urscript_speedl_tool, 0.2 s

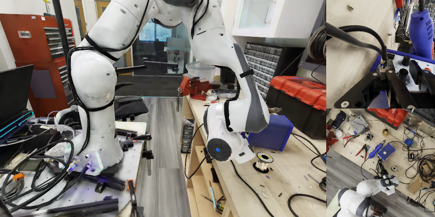R 371 405 605, 59 31 74, 8 -94 33, 31. Camera 465, 1 44 90, 100 -3 0

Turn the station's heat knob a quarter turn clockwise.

speedl(in_tool([-0.003, 0.001, 0.000, 0.00, 0.00, 0.00]), a=5)
rq_move(163)
